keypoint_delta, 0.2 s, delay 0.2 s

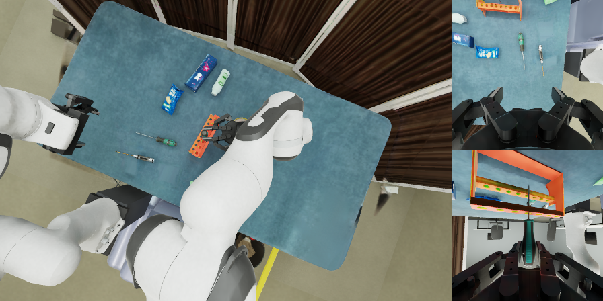R -56 721 92, -96 29 0, -1 -2 -100, 24. L -368 565 88, 1 100 3, -40 3 -92, 85. Camera 888, 1 100 5, 100 -1 0

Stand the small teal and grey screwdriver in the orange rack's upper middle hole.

R500509502501503477501504524
